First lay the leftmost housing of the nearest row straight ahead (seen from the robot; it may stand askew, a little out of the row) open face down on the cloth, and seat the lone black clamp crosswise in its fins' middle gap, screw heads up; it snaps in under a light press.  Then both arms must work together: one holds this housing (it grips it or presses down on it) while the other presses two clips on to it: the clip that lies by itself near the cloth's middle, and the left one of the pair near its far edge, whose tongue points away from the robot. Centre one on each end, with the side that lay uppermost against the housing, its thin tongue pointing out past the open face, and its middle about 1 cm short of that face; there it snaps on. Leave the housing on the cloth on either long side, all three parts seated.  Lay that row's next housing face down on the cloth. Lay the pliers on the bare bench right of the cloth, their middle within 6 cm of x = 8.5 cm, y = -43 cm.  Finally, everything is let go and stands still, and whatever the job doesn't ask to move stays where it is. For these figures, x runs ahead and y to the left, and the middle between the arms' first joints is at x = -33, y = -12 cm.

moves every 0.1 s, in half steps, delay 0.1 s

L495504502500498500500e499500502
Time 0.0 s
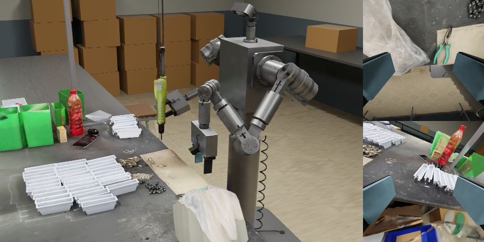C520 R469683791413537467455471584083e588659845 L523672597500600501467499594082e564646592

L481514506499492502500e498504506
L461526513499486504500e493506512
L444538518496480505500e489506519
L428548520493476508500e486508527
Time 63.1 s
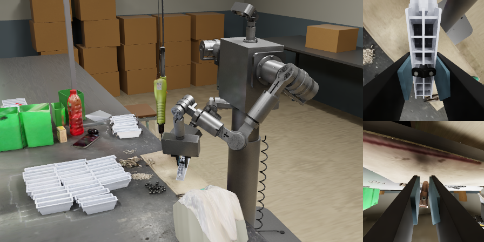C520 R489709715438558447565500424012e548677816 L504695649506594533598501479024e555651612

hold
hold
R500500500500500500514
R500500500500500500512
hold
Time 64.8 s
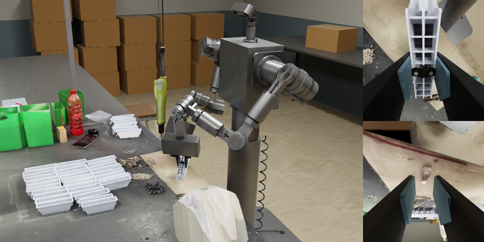C520 R490708716466590471565500424024e531672791 L504695649506594533598501479024e555651612

R493494495522500476500
R498496495522500474500
R498494495522500474500e429446456
R498494495521500473500e422440463
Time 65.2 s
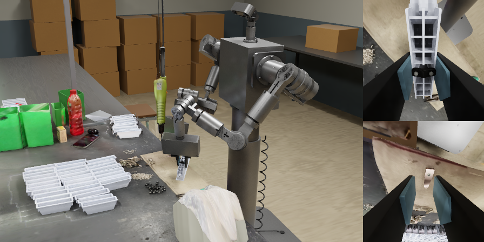C520 R490708716486598488565500424024e520664778 L504695649506594533598501479024e555651612

R489494500522500476500
R494494498513500488500
R497494497
hold
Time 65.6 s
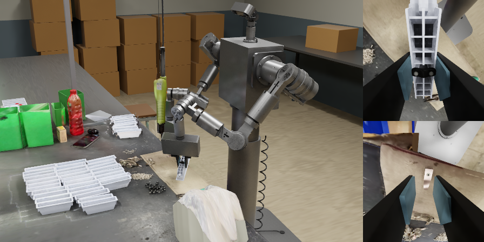C520 R488707716499600500565500424024e510655772 L504695649506594533598501479024e555651612

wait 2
R504510500500506500500e506504502
R515526501500518500500e518514504
R520528503501520498500e521516506
R512514502501508498500e512508502
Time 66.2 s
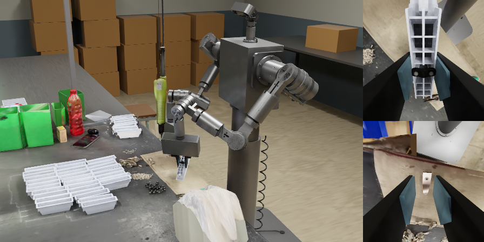C520 R490710716500600500558501419024e512656772 L504695649506594533598501479024e555651612

hold
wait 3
R500502500
R500504500
R500506500
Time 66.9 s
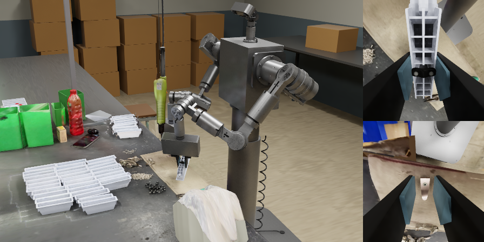C520 R491712716500600501557501418024e513657773 L504695649506594533598501479024e555651612

R500506500e473494516
R500504500e467492520
R492504505
R497506501
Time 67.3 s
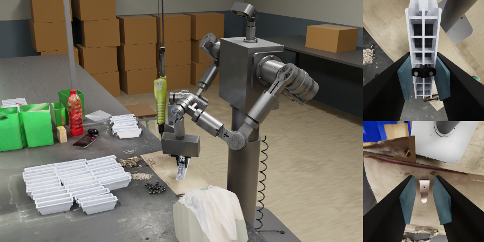C520 R491713716500600501557500418024e509656774 L504695649506594533598501479024e555651612

R500506500
R500504500e478492513
R500504500e473490516
R495504502
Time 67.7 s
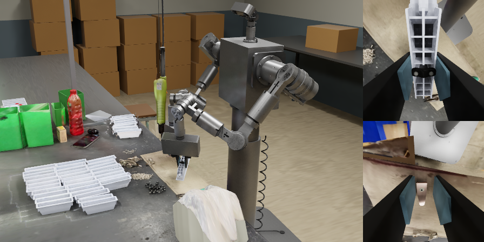C520 R492714716501600501557500418024e508655775 L504695649506594533598501479024e555651612

R497506501497502501500
R500506500
R499506502e481490506
R500500500
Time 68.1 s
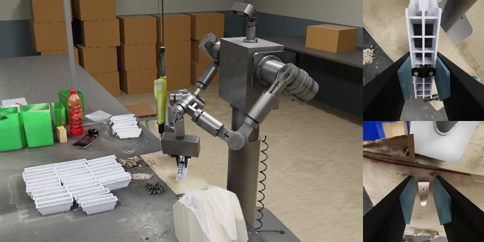C520 R492715716500600499556499417024e506655777 L504695649506594533598501479024e555651612

R500500500
R503502499
hold
R500496500
R500492500
R500496500
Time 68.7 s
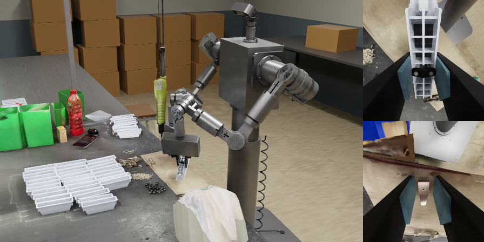C520 R492715716500600499556500417024e504654777 L504695649506594533598501479024e555651612

hold
hold
hold
R500500500498500499477
R500500500498500499477
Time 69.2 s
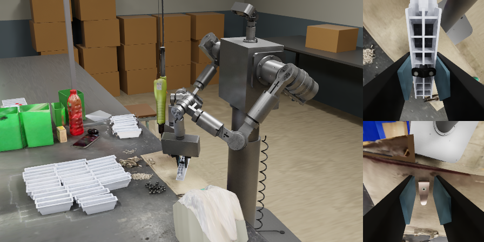C520 R492714716500600499556499417018e504654777 L504695649506594533598501479024e555651612

R500500500500500500490
R500500500500500500490
R500500500500500500490
R500480500
R500460500
R499454497
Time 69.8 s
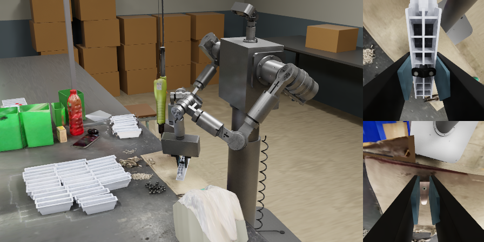C520 R492712716500600500556500417011e503653778 L504695649506594533598501479024e555651612

R499454497e472474496
R499474497500454500490e461468507
R496494500499408502490
R495498502499400502490
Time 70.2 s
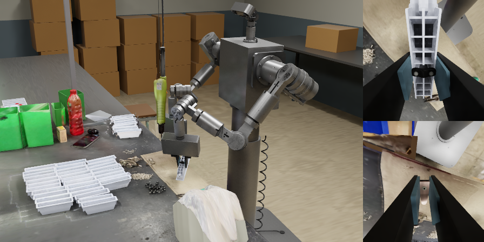C520 R493704716501600499576499435011e498648777 L504695649506594533598501479024e555651612

R497500503501400503490
R497500501501402503490
R497498501499402502490
R496498500499400502490
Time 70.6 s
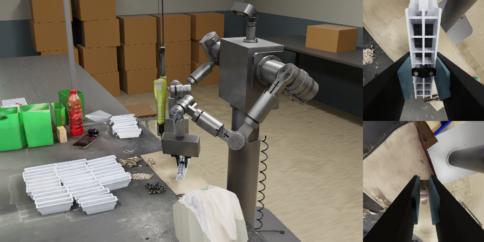C520 R492704716500600499600500509011e492643779 L504695649506594533598501479024e555651612

R496500500499400502490
R497500501499400502490
R497500503501402503490e496494500
R497498501501400503490e501498498
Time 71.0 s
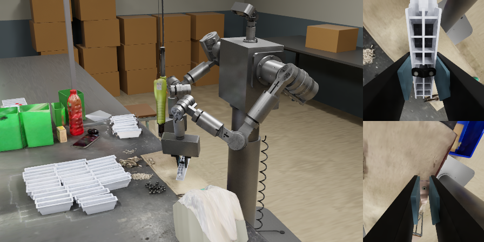C520 R492704717500600499562501578011e488638780 L504695649506594533598501479024e555651612

R500500500500400500490
R498500499500402500490
R497498501499402502490
R497498501499400502490e499502502
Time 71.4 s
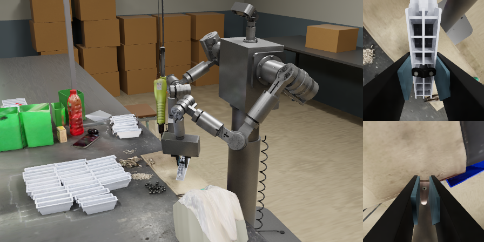C520 R491704717501600499487502599011e487636779 L504695649506594533598501479024e555651612

R497500501499400502490e504508500
R503502499500448500490
R500500500500494500490
hold
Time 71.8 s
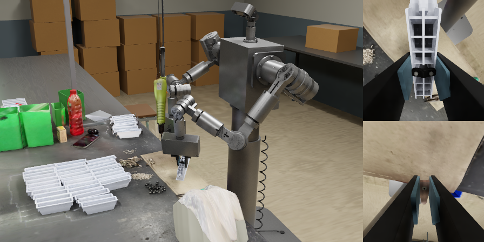C520 R491704717501600499438502578011e487636780 L504695649506594533598501479024e555651612

hold
R498502495497498501490e500502500
R494506483493496506490e504508501
R491510467485492512490e508516503
R492512452479486516490e512524509
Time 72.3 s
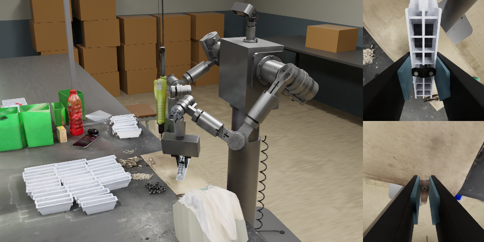C520 R490705714497600494436503577011e487637780 L504695649506594533598501479024e555651612

R494510440474482518490e516528508
R498504431469478520490e517532511
R506496426468474524490e521536512
R519486420465472525490e526538512
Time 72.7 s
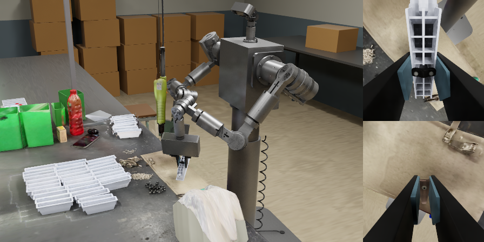C520 R488706699484594470424508565011e491644782 L504695649506594533598501479024e555651612

R532474420463470525490e525538513
R543464424464468523490e527536514
R551456431464468521490e525534513
R558452442467470520490e525530513
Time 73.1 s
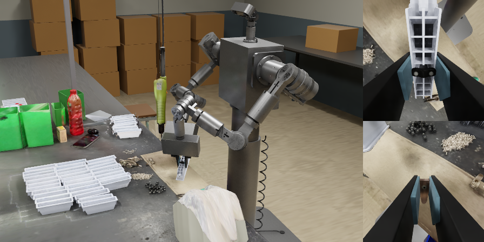C520 R496698681478577440410507542011e496651784 L504695649506594533598501479024e555651612

R557454455472474519490e521526512
R553458466475478514490e518520509
R541468477481484510490e514516507
R524482488491492507490e509508503
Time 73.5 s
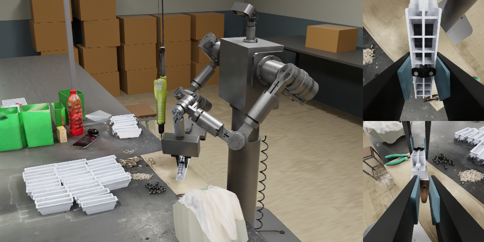C520 R507688671482560422403502523011e501656787 L504695649506594533598501479024e555651612

R510496497e504502501
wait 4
R499502497e501500498
R494506493e498496493
R492506493503500499490e499494491
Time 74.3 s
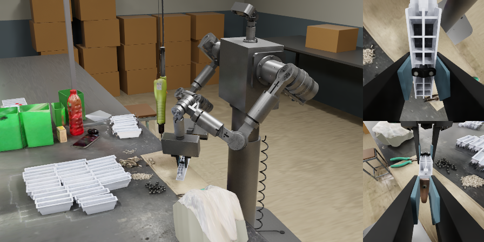C520 R509687670483557420402500521011e502657787 L504695649506594533598501479024e555651612

R495502496e500496494
hold
hold
hold
